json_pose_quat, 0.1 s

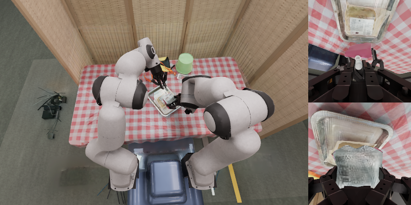R 413 -78 107, 39 58 -71, -79 61 7, 76. L 484 -22 197, -56 -39 -73, 60 -80 -4, 13. Camera -134 43 1132, 46 0 -89, -2 -100 -1
{"right": {"position": [0.413, -0.078, 0.107], "rotation": [0.324, -0.395, 0.837, 0.195], "gripper": 0.076}, "left": {"position": [0.484, -0.022, 0.197], "rotation": [0.101, 0.879, 0.301, -0.355], "gripper": 0.013}}

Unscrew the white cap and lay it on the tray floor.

{"right": {"position": [0.414, -0.077, 0.106], "rotation": [0.325, -0.392, 0.838, 0.195], "gripper": 0.037}, "left": {"position": [0.484, -0.021, 0.196], "rotation": [0.101, 0.882, 0.302, -0.347], "gripper": 0.000}}
